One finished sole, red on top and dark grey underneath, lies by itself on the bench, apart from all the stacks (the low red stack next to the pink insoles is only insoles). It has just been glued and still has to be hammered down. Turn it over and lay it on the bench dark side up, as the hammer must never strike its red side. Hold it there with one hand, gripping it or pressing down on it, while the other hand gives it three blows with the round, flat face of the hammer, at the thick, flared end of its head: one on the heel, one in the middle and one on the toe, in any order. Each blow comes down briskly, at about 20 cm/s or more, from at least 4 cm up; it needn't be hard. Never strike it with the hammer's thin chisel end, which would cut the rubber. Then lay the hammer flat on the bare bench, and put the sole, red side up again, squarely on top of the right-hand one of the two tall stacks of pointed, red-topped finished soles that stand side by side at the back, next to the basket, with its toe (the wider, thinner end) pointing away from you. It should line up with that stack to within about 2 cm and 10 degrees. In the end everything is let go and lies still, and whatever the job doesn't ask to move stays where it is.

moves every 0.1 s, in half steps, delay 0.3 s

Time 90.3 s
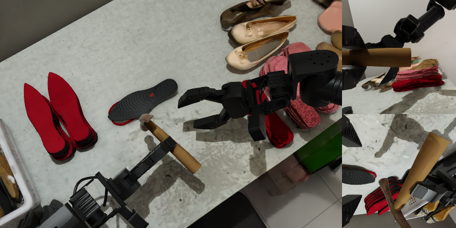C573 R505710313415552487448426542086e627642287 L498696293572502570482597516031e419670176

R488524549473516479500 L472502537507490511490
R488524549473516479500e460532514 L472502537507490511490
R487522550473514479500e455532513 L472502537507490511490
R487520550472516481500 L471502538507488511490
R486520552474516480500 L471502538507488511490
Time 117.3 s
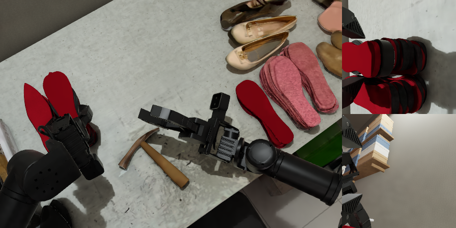C573 R479683308414455523459589519083e608684253 L425715315470575559411501453075e415653205

L505464487
L507450481
L510438478
L511432477
L512436479
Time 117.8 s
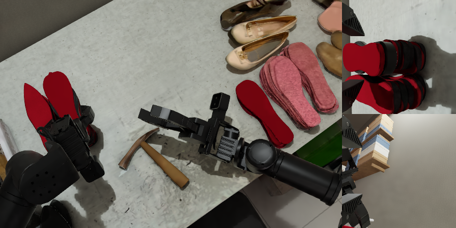C573 R479683308414455523459589519083e608684253 L426710313470575558411500453080e414652204

L511440481
L508458486
L503468490
L501484494
L498492499e502506501
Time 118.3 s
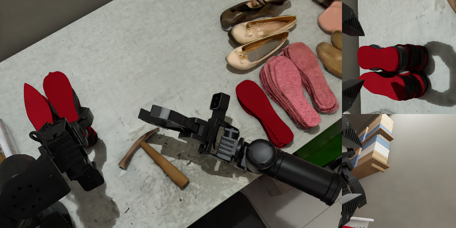C573 R479683308414455523459589519083e608684253 L429696307470575558411501454080e411648202

hold
hold
hold
hold
hold
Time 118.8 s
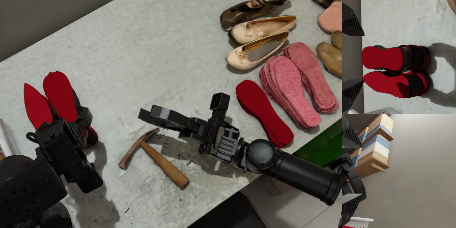C573 R479683308414455523459589519083e608684253 L429693306470575559411501454080e411648201

hold
hold
hold
hold
hold
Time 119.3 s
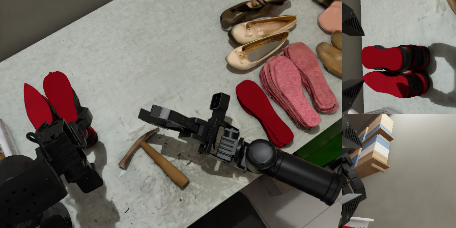C573 R479683308414455523459589519083e608684253 L429693306470575559411501454080e411648201

hold
hold
hold
hold
hold
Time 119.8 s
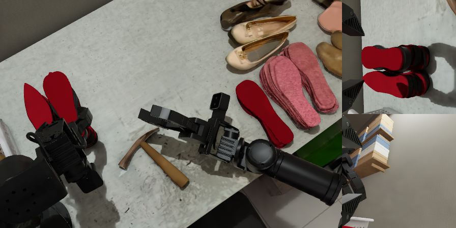C573 R479683308414455523459589519083e608684253 L429693306470575559411501454080e411648201

done
